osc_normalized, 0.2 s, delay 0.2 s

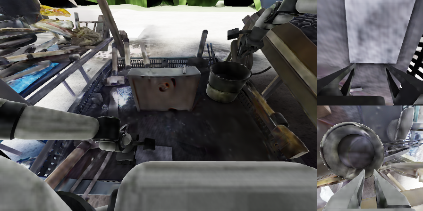R 625 -335 740, 28 3 -96, 93 -24 27, 23. L 246 179 472, 0 -9 -100, -100 -1 0, 72. Base. Camera 66 60 977, 68 1 -73, 1 -100 -1

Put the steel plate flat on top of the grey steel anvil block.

[-0.131, 0.078, 0.042, -0.001, -0.001, 0.058, 0.48, -0.005, -0.001, 0.006, -0.011, 0.000, 0.001, -0.62, 0.000, 0.000, 0.000]
